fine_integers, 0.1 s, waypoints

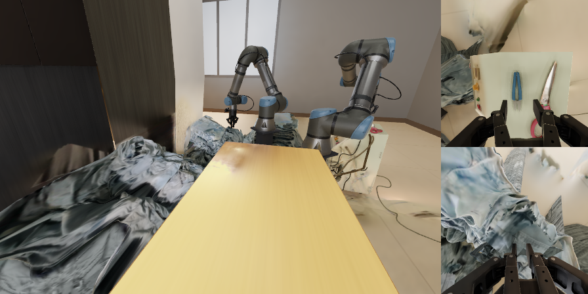R 24 -721 451, 1 1 -100, -99 -12 -1, 20. L -715 35 634, -8 0 -100, -67 74 5, 48. Camera 874 908 975, -37 -85 -38, -91 40 0
2397,-72093,45074,-23441,20783,5,1970,-71480,3488,63427,10948,-28584,-405,4790

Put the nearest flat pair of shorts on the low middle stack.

2449,-72202,45642,-23421,20790,-3,6123,-71481,3489,63424,10798,-28659,-407,4775
